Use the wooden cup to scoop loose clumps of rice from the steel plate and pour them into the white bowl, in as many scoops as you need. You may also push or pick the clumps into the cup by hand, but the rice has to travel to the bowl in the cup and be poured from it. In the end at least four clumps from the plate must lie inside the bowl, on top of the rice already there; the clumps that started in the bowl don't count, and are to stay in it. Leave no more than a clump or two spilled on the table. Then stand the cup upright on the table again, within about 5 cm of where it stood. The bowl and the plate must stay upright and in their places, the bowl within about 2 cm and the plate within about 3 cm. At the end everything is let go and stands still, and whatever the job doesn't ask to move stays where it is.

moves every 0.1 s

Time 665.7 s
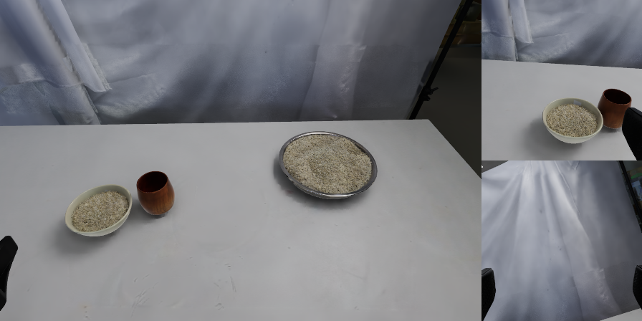C542 R573542290504463593594533508100 L418571293494516599600499506100

R497494509494497504500 L502498503495502503500
R494489517488494508500 L503496506490503505500
R489482533479491515500 L507492514483507510500
R486480544473490520500 L511489521478511513500
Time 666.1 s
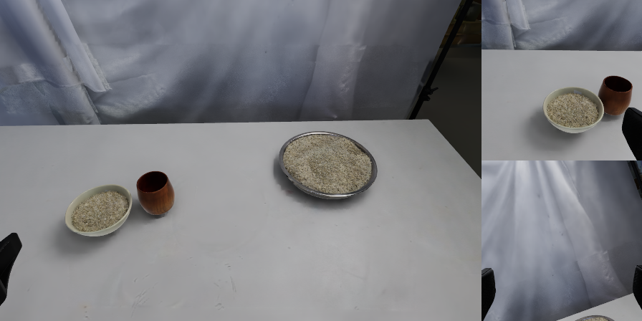C542 R572538296501479598590543508100 L419570295497529596600505502100

R484484556469491523500 L515491530475515514500
R483491562467492524500 L516494536474518514500
R482501567465495524500 L519502543475521512500
R482508569464498523500 L522506548476523509500
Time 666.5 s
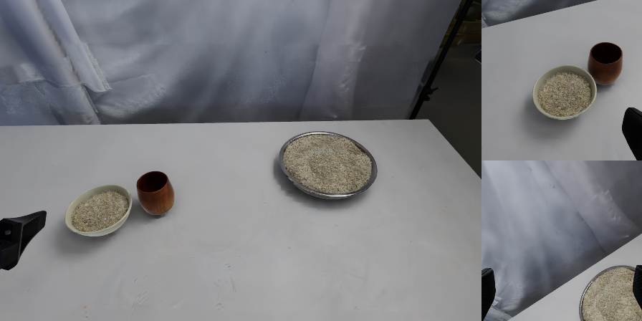C542 R566534317494516599574567494100 L424570307507556582596519478100

R484519569464502522500 L524514552477525507500
R486527569464505519500 L524519554478525506500
R487537566465507516500 L525526553481526504500
R487544563465509515500 L525531551483525501500
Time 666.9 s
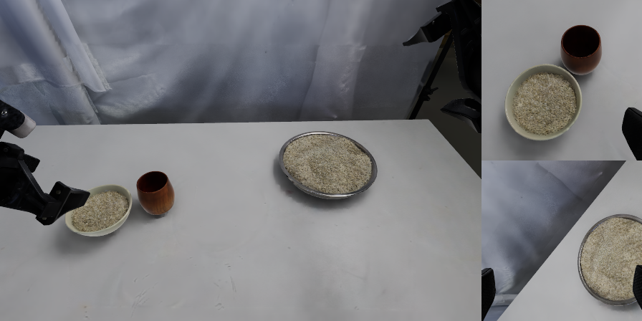C542 R562544341491553584556573460100 L432577324522577560584516448100

R487550556467511513500 L526537547486524499500
R488555552468512512500 L526539545488524498500
R490561545469513509500 L525542540490522496500
R491564540469514507500 L524542536491521495500
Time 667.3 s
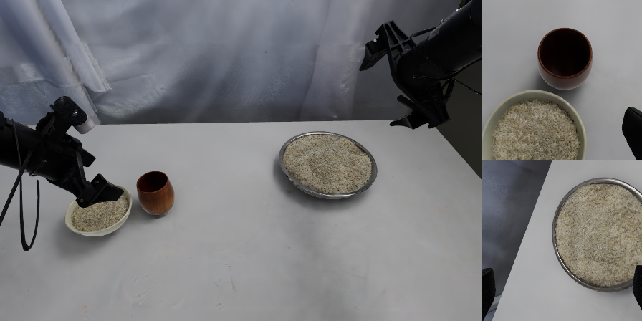C542 R558563359491579561539559429100 L438592339536584541568506427100

R492567533471515505500 L521535526493516495500
R493568527472516504500 L517527519495513496500
R496558518477514502500 L512515510497508497500
R498547511482511500500 L509506505499504497500
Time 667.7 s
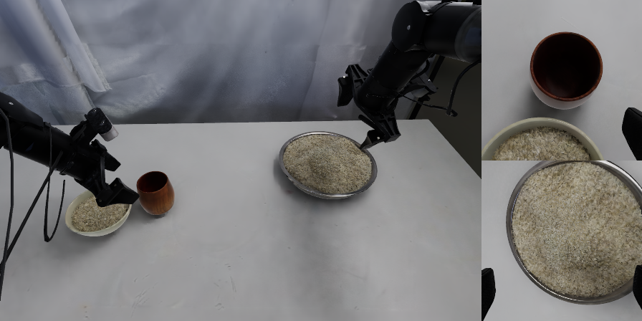C542 R555586368495593535522535409100 L442601345543585532559500419100

R499525505490506499500 L507500502500502498500
R500509502496503499500 L506498501
L505499501
R501497501 L505499501
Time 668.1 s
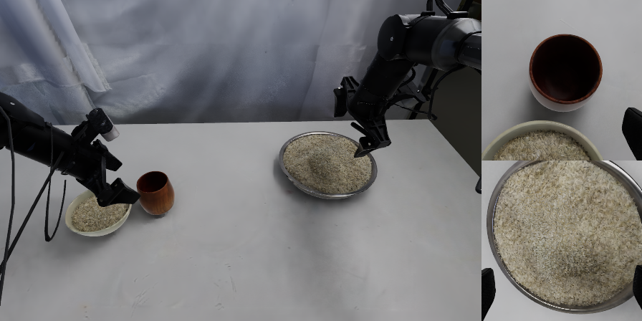C542 R555590368496595529518530406100 L442601345544584531558500419100

R501498500 L505499501
R502498500 L504499500
R501498500 L502500500
hold
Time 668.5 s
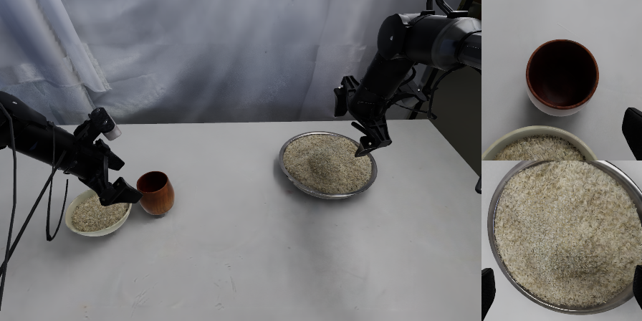C542 R555590369497595530519530406100 L443601345545584531558499418100

hold
hold
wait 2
L506508501
L512517503
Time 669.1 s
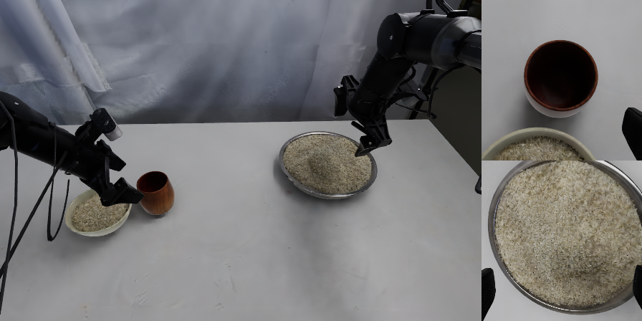C542 R555590369497595530519530406100 L444601345545584531557499418100

L516524505
L515528506
L512527506
L510525506
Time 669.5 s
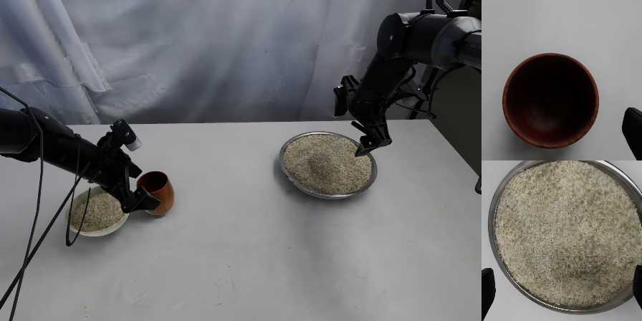C542 R555590369497595530519530406100 L450608347546583530556498417100

L509523506
L508521506
L504514505
L500507504
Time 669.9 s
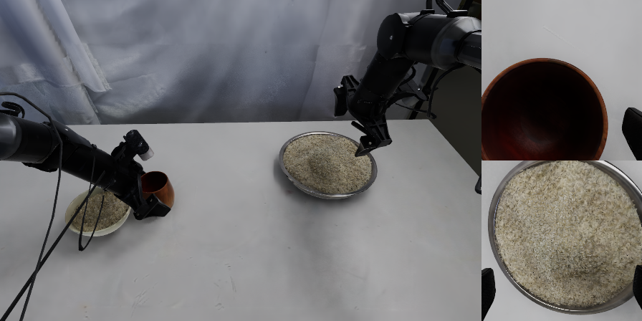C542 R555590369497595530519530406100 L454615348546584529557497418100

L498501503
L498500503
L498500503
L498500502
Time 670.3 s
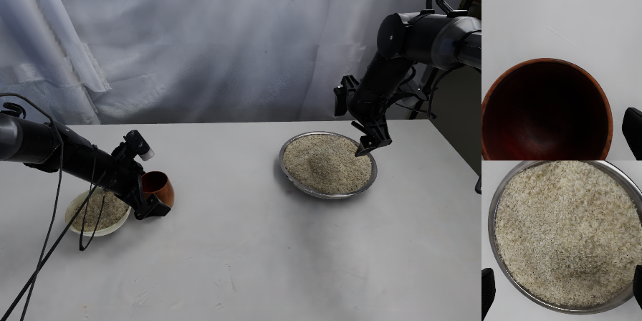C542 R555590369497595530519530406100 L453615349546584530557498418100

hold
hold
hold
hold
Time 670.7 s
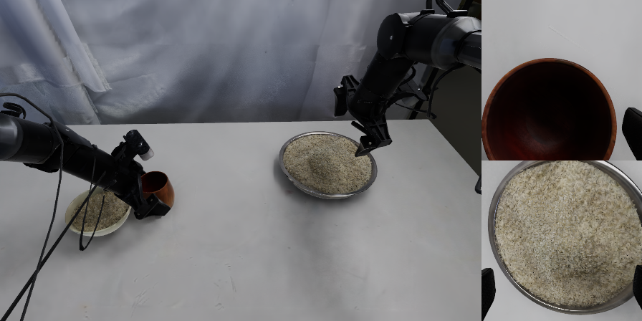C542 R555590369497595530519530406100 L453615349545584530557499418100

L500500500500500500460
L500500499500500500460
L500500499500500500474
L500500499499500500486
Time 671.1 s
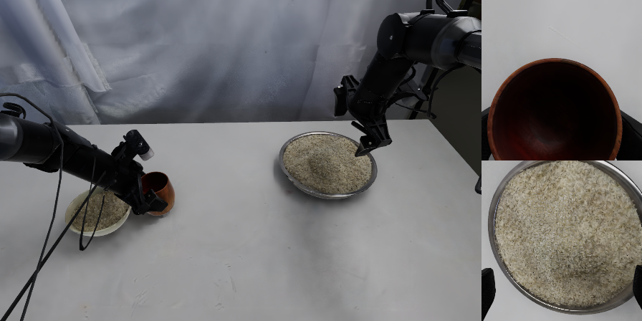C542 R555590369497595530519530406100 L453615349545584531557499418074

L500500499499500500486
L500500499499500500487
L508489504500494500490
L516477508500489500490
L532476516500479500490
L543479525502471500490
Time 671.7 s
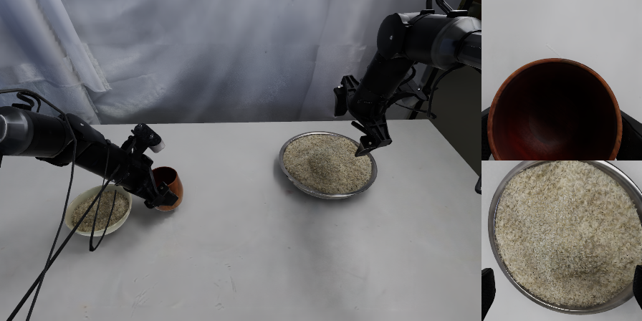C542 R555590369497595530519530406100 L460612351540585534568497427074

L547487528502466500490
L533492522502474499490
L528497520501476500490
L520499516502482500490
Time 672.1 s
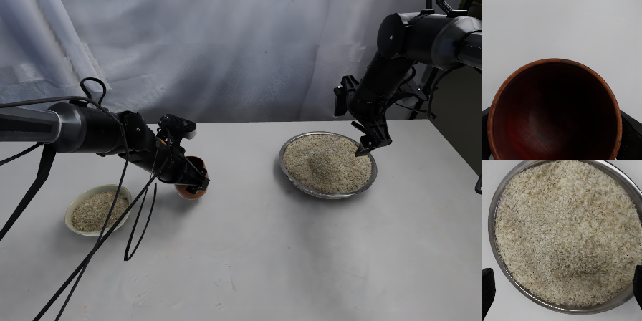C542 R555590369497595530519530406100 L471610356529585543584498447074

L516505515502484500490
L513512513503489500490
L508514510502493499490
L504513508502496499490
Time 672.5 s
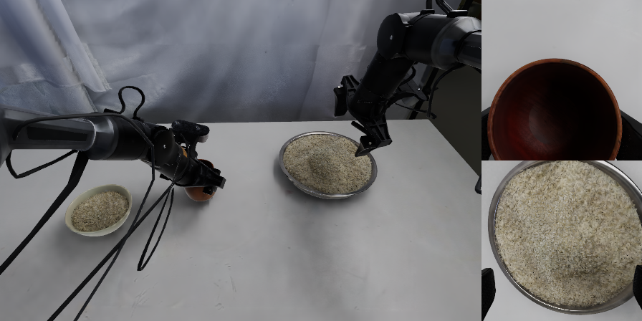C542 R555590369497595530519530406100 L475615359521586547592500460074

L502505507
L501502506
L500501504
L500501503
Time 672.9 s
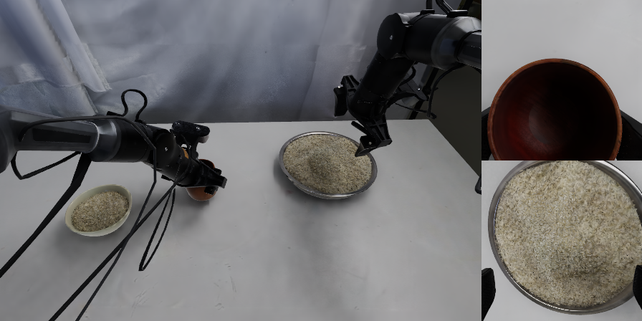C542 R555590369497595530519530406100 L476615359521585549592500461074

L500501503
L500501503
L500502502
hold
hold
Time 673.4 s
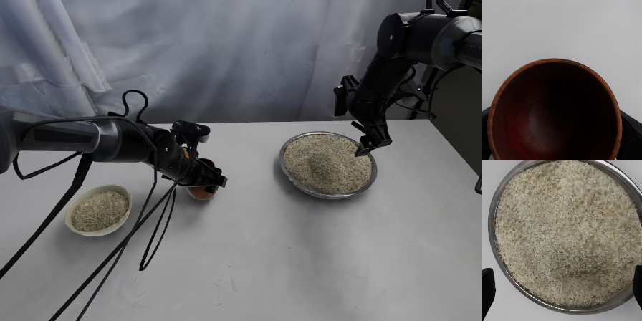C542 R555590369497595530519530406100 L476615360521584549592500461074

hold
hold
R492505501498499500460 L500501500500500500526
R484510502497499500460 L500501500500500500526
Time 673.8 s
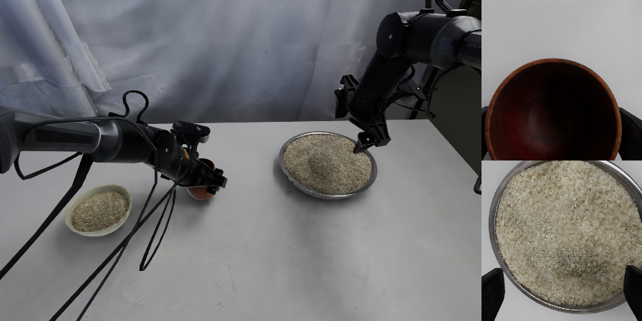C542 R554590369497596529519529406076 L476616360521585549592500461089

R471518504495498500460 L500500500500500500518
R462525505494498499474 L500497500
R456529505495498500486 L500495501504500498500
R455531505496498500500 L500495500508500497500
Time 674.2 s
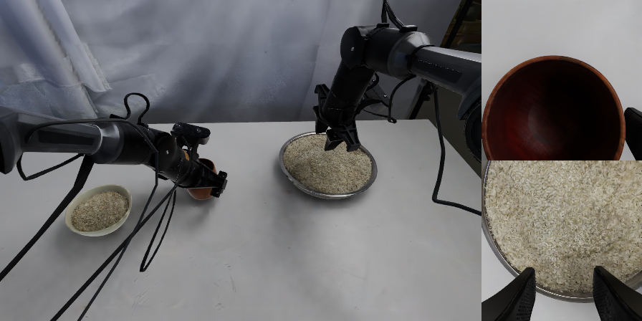C542 R542597371496597525522525406041 L476617360521584550592500461099

R460532505497498501500 L500495499513500495500
R466533505 L500493499517500493500
R480531504497499500500 L501493501521501491500
R490528504 L502492502524501490500
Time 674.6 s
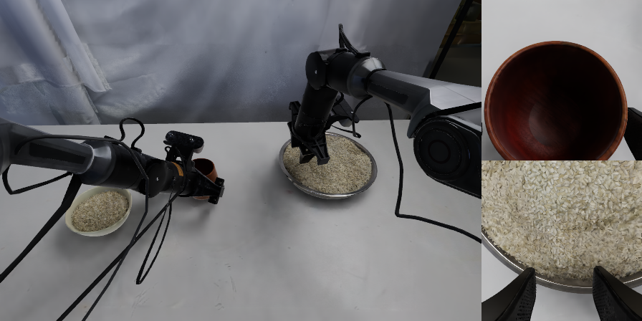C542 R531607371496598521524521405041 L475617360527572564592500461099

R497524504498500499500 L503493503525500489500
R501521504498501499500 L503495504526500489500
R501514503 L502500505524500490500
R502508502 L501503505522500491500
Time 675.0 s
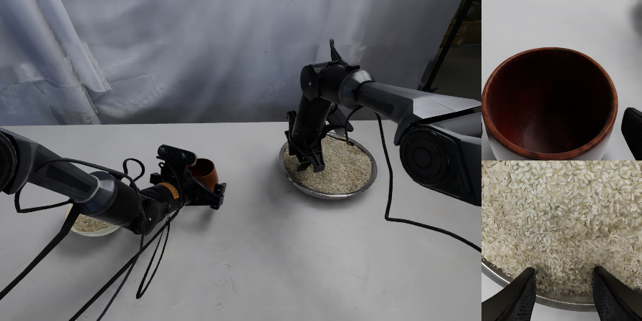C542 R531612372496598519524519405040 L477616361535549580592500460099

R501504502 L501502505517499493500
R501502502 L500500504514499494500
R501503501 L499500501509499497500
R501503501 L498500500505499498500
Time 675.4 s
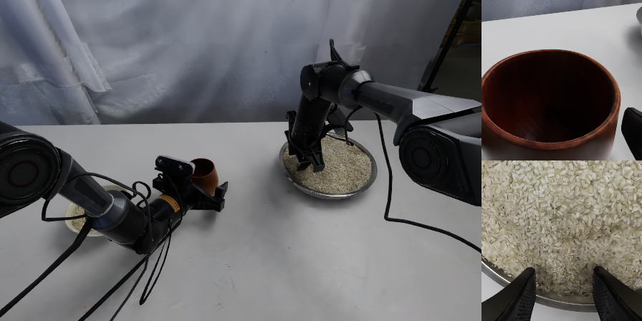C542 R531612372496598519524519405040 L478616363538534586591499460099

R501503501 L498501499
R501502501 L497501498
L497501498
L497502498
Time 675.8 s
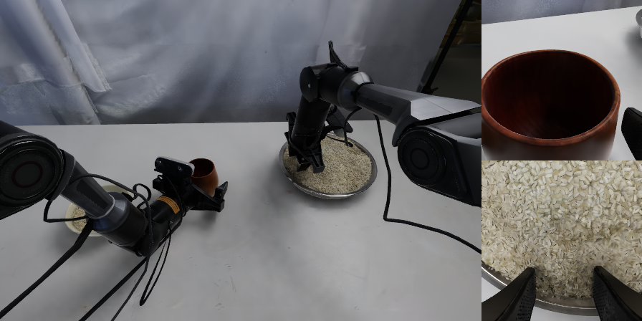C542 R531613372497598518524519405040 L478616363538533586592499460099

L498501499
hold
hold
hold
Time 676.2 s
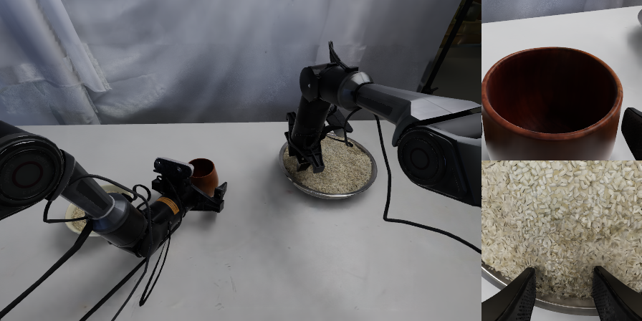C542 R531613372497598518524519405040 L477616363537533587592499460099

R500503500499500500500 L500500500500500501461
R501506500 L500500500500500501461
R501507499 L500500500500500500475
R501508499 L500500500499500500486
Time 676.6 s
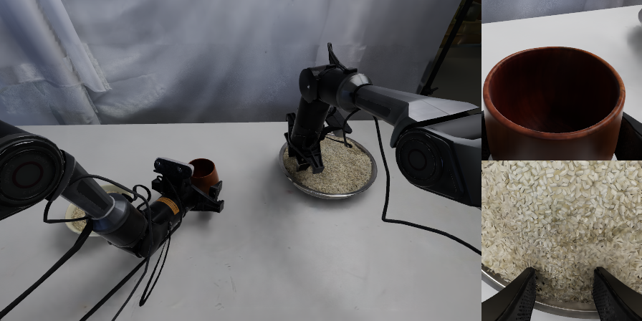C542 R531614372497598518524519405040 L477616363537533587592500461075

R501508499 L500500500499500500486
R501510498 L500500500499500500486
R501510498
R502511497
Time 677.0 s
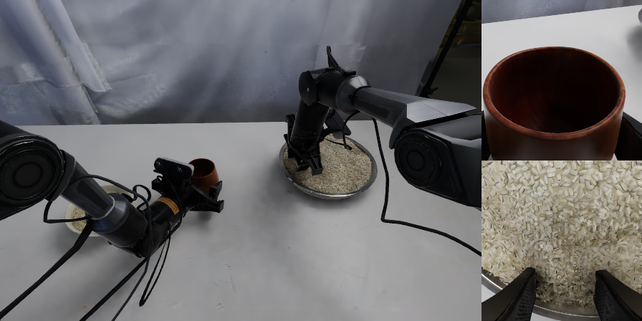C542 R531615373496598519524519405040 L477616363537533587592500461075

R502511497
R502512497
R500500500500500500500
hold
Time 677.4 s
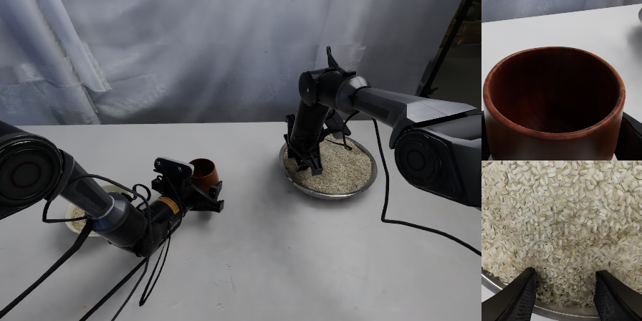C542 R531615373496598519524520405040 L477616363537534587592500461075

hold
hold
R503502499498500500500 L505487501502503502490
R507502498497500500500 L511474502504506505490
R505504497497500500493 L524474506510514510490
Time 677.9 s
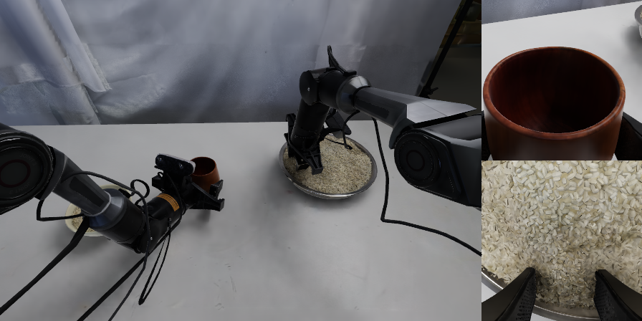C542 R531615374496598520523520405039 L478614362539535585590503458075

R501506496497500500493 L535479510516522514490
R499506496497500500477 L544486512519526517490
R498505496498499500480 L546493512520528519490
R498492495499499501490 L544497512520527519490
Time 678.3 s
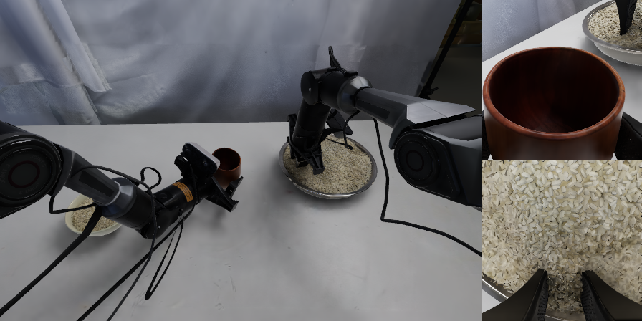C542 R532616374497598519523520405022 L491610365554530579575524439075

R497479495501499502492 L543498511519527519490
R488460487505494507492 L543498511519527519490
R478445480510490512492 L542498511519527519490
R463451469513487516490 L536498510516523516490
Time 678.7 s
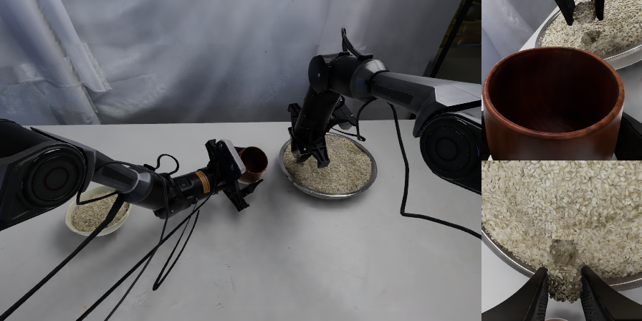C542 R530604370489596524527526407022 L507611368572530563542553426075

R451462464516487518490 L529498508514519513490
R452480466514489515490 L516498506508511507490
R457491470511491512490 L508498504504505502490
R473495483507495507490 L502498503
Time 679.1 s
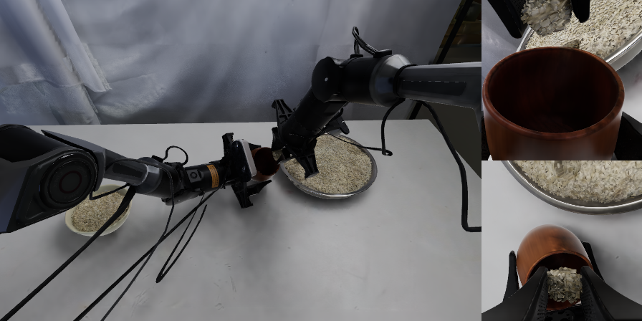C542 R516598360472589535532543416022 L512612369577532555526563427075

R485496491504497504490 L501497504
R493496497502499502490 L501496503
R496496498 L501496504
R497497497 L500496503
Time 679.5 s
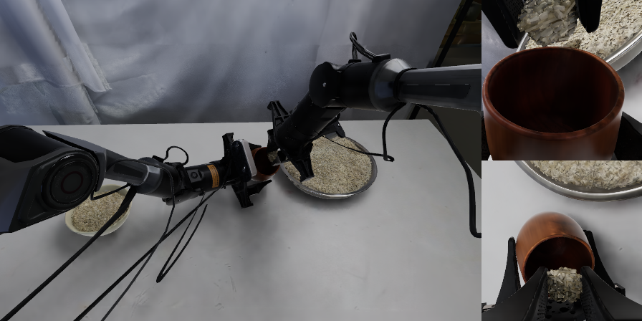C542 R515597359471588537532545417022 L512612369577532555526563427075

R497497497 L500497502
R497497498 L500497501
R498498499 L501497500
R498499499 L501498499
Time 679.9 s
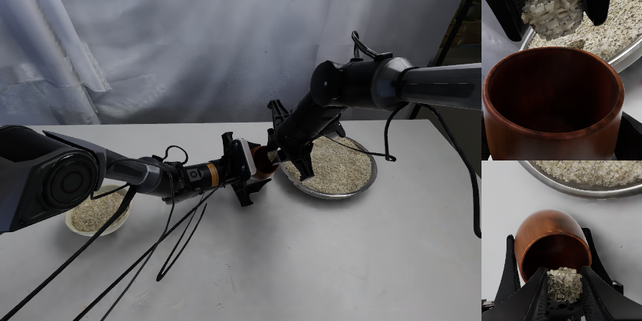C542 R514597359470588537532546417022 L512611370577531556527563427075

hold
hold
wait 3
R496504504
R492508508
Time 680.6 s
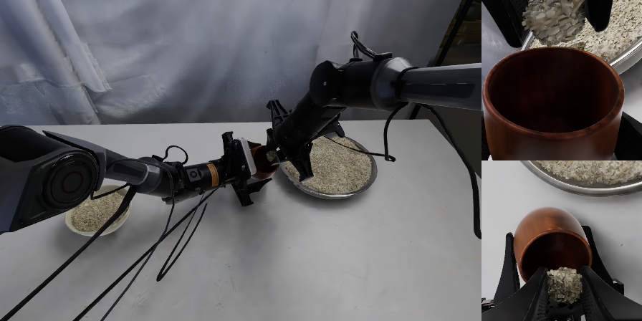C542 R514597359469588537532546417022 L512611369578530555527563427075

R490512510
R491516511
R492517510
R493517510
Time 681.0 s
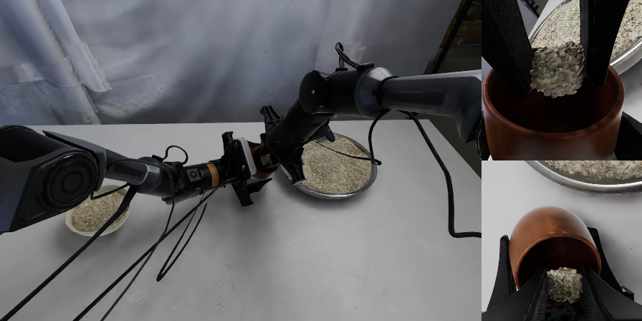C542 R511601361469588537532546417022 L512611369578530555527563427075

R496511508
R498506506
R499502505
R499500504
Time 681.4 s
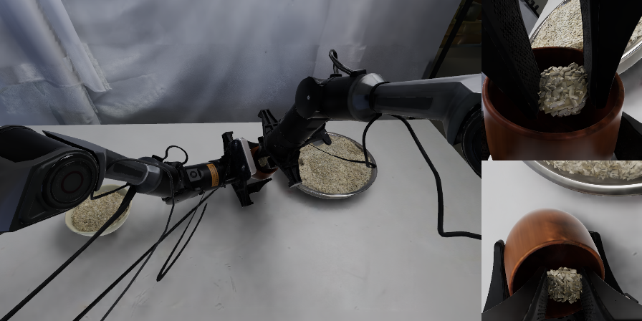C542 R510604362470588537532546417022 L512611369578530555527563427075

R499501504
R499501504
R500501503
hold
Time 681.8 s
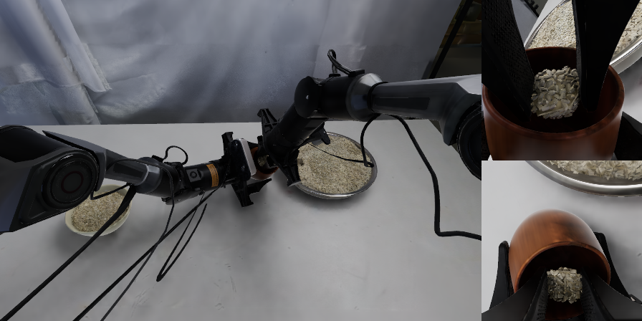C542 R510604363469588537532546417022 L512611369577530555527563427075

hold
hold
R505488495500500500514
R510475489500500500509
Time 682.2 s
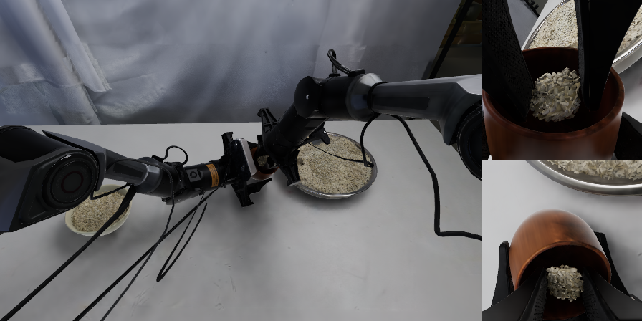C542 R510602362469587537532547417029 L512611369577530555527563427075

R532476493496506498514
R552483499492512496508
R573501511488519494505
R583512519486523493500
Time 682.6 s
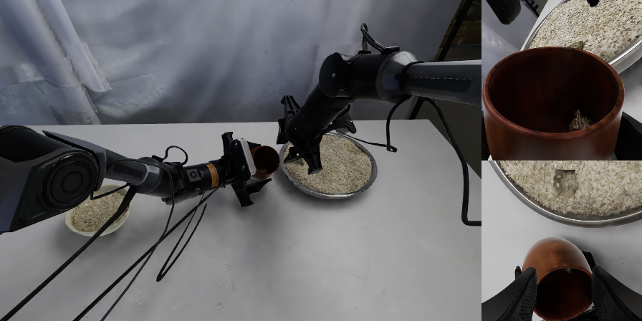C542 R524597364476591535521540411039 L512611369577530555527563427075

R585517523486524492500
R584522523485524492500
R582523521485523492500
R581522520485523492500
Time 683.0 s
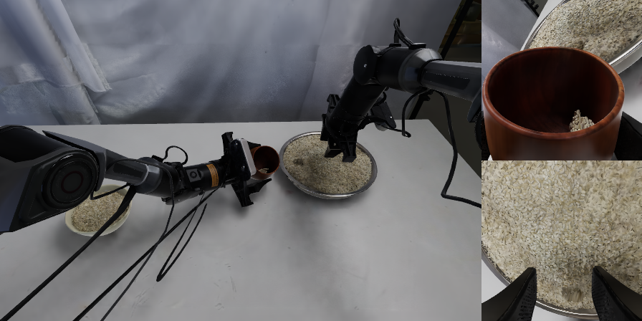C542 R547603373489596528501528404039 L512611369577530555527563427075

R567519515489519493500
R555517510492516495500
R533511502495509497500
R517505498497505498500
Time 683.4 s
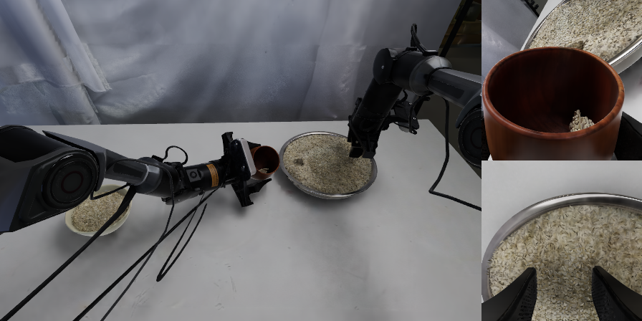C542 R566609378499598521483520404039 L512611369577530555527563427075

R507501496498502498500
R504500496
R504500496
R504500496
